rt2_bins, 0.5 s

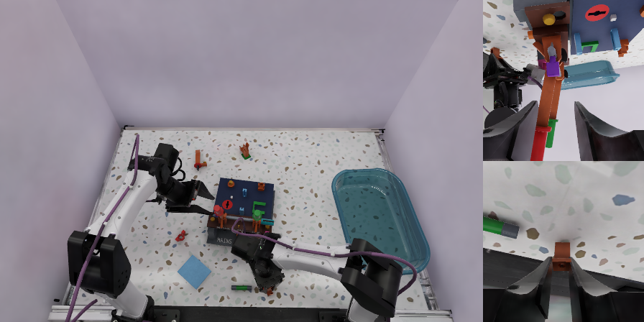R 99 -58 33, 0 0 -100, 40 -92 0, 18. L 294 126 192, -1 -52 -85, 98 -18 10, 42. Camera -94 14 996, 56 1 -83, 1 -100 -1

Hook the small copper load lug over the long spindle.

0 131 150 159 140 105 161 255 125 141 119 139 120 58 127
